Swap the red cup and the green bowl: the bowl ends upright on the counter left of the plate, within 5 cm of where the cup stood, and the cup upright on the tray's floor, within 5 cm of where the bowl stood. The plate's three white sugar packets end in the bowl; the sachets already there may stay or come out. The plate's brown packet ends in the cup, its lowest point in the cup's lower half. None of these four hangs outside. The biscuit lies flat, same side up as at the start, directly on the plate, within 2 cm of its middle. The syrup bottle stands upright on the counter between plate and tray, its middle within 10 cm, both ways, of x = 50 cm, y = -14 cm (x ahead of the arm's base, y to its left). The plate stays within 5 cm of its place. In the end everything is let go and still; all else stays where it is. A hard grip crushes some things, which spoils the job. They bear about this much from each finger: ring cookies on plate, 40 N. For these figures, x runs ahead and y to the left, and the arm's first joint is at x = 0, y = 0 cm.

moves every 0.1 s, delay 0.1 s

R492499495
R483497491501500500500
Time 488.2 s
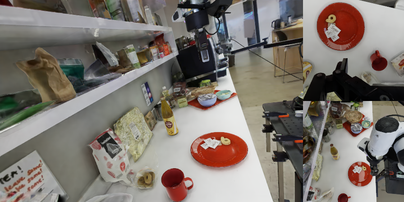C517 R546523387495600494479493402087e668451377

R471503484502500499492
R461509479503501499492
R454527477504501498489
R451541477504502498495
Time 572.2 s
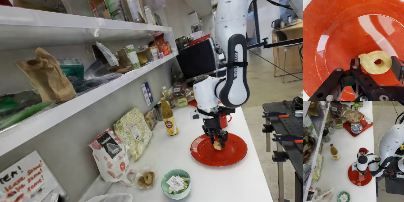C517 R548629406502600498545498411052e609470400

R493509501502502502490
R493506501502502502490
R493505501502502502490
R493505501502501502490
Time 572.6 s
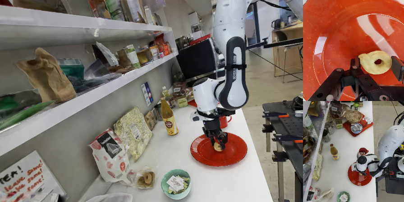C517 R548631406502600498544497410052e608471400

R494505501502501502490
R494505500502501502490
R496504500
R498502501
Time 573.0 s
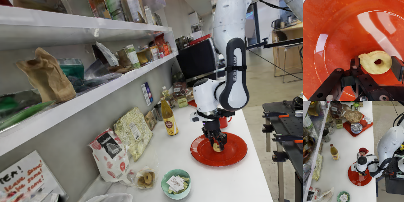C517 R546631406501600499543499410052e607472400

hold
R500499502
hold
hold
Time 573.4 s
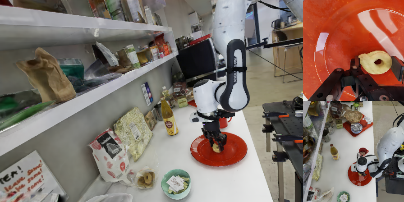C517 R546632406500600500543500410052e606472399

hold
hold
R501499500500500500514
R501499500500500500513
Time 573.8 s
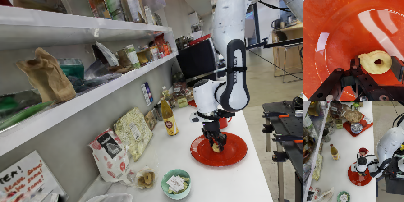C517 R546632406500600500543500410052e606472399

R501499500500500500513
R501499500500500500505
R501489500
R501478500
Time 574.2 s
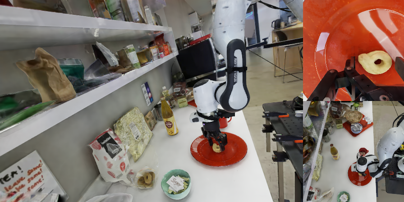C517 R546632406500600500543500410065e607472399

R501471500
R504466500501500500500
R514464506501500499493
R523464512501501499493
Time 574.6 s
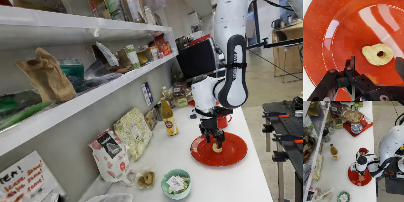C517 R544626408498600501544502410064e610469398

R535461526502501499490
R544458537502501500495
R554454549504499500489
R560450557504499500493
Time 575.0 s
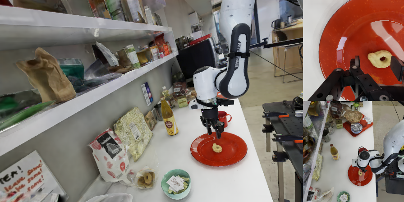C517 R549617415497600504541505409051e619463398

R563454557505498500480
R562458555505498501485
R557472548504498501488
R553485542504498501500
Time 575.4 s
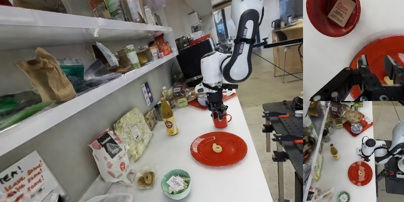C517 R564606434495599509539510408031e634456397

R542496532503497500500
R531503524502497501500
R519503513501497501500
R510501506501497501500
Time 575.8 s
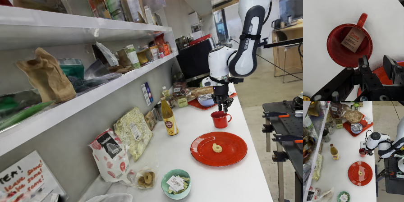C517 R576605444495599512538513409030e641454397

R505500502500497500500
R503500500
R503499500
R503499500
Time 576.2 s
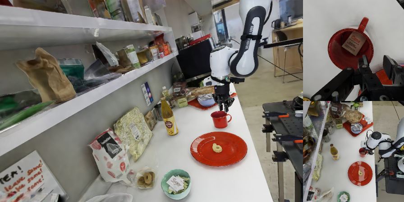C517 R577605445495599513539514409030e641454398

R503499500
R503499500
R502499500
hold
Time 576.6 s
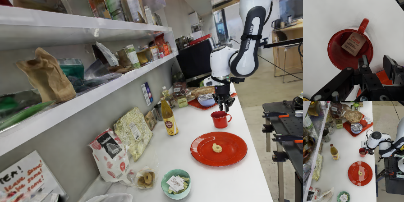C517 R578605445495599513541513410030e641454398

hold
R500498499
R500498499
hold
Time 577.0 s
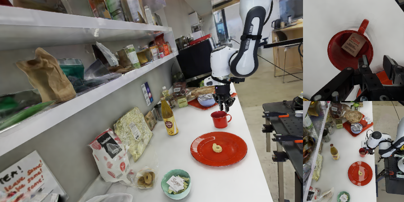C517 R578605446495599512541513410030e641454398

hold
hold
hold
hold
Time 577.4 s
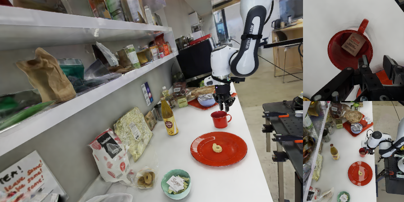C517 R578605445495599512540513410030e641454398

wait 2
R499509501
R498517502
R498526504
R497535505
R497538506
R496539508
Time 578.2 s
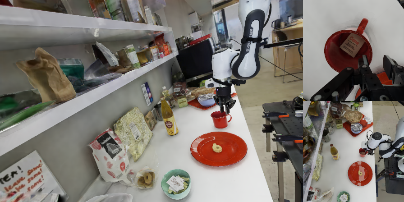C517 R578609445494599512541514410030e638455400

R495534509
R494529510
R494521508
R493515506
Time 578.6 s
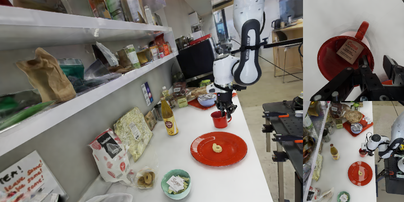C517 R579617446494599511541513410030e631459405

R494510505501501499470
R494508504501501499470
R495507504501501499474
R495507503501501499484
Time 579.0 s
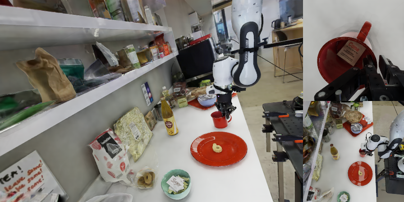C517 R578618447494599512541513410008e629460407

R496507502501501499492
R499507501501501499492
R500507501500501499492
R501507501
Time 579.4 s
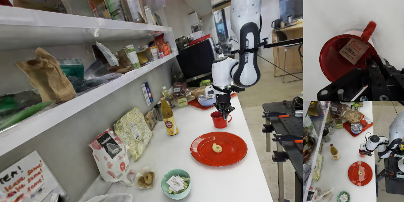C517 R577618447494599513541514410007e628460406

R501507500
R501507500
R501507500
R501507500
R501507500
R502507500
R502507500
R502507500
R502507500
R502497500
R502488500
R504480504
R506472509
R512463523
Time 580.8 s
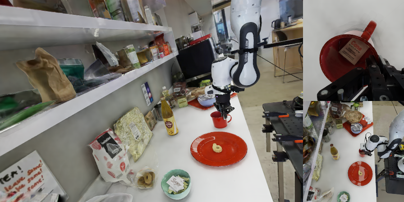C517 R577618448494599513540514409007e629460406

R519456535500500500493
R528451550
R533447560500501500493
R536446566
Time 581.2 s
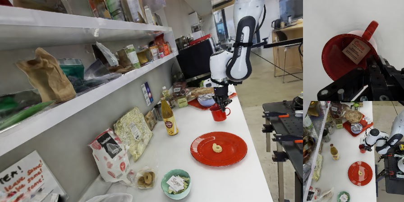C517 R583608462495599513537514408007e637457405

R536445568499500500493
R537449569499500500493
R537452570
R537462571498500500493
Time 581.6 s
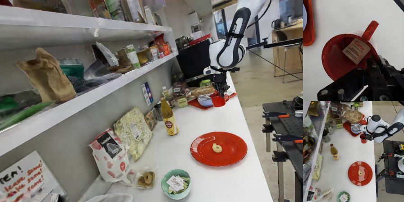C517 R592597481496599514535515408007e644455404

R536471573498500501493
R535481576498500501493
R534490579498500501493
R533495581
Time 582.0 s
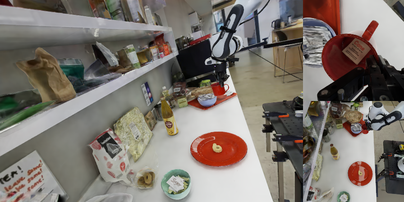C517 R606588507496599515532516407007e645457410

R532497582497500500493
R528498576
R524497570
R516499556498499502493
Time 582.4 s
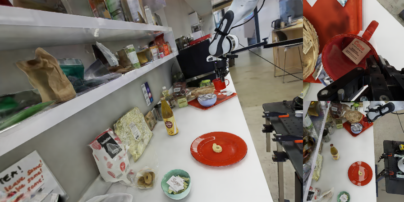C517 R618588529498599515530515406007e642463422

R511500544498499502493
R506511531498499502493
R503521523497499502493
R500539514497499503493
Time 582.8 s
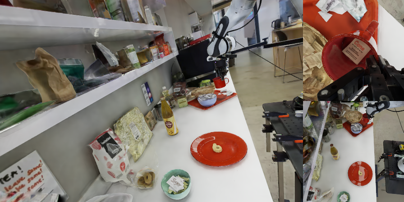C517 R622590540499599515529515405007e641468430

R498552509498499503493
R496555507499499504493
R495552506500499504493
R494540506500499504493
